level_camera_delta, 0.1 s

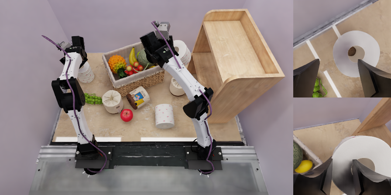R 121 608 629, 50 29 82, 86 -31 -41, 31. L -445 781 654, -64 68 35, 49 1 87, 70. Camera 945, 0 88 48, 100 0 0

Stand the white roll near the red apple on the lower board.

R504485498505501503469 L500500500500500500501
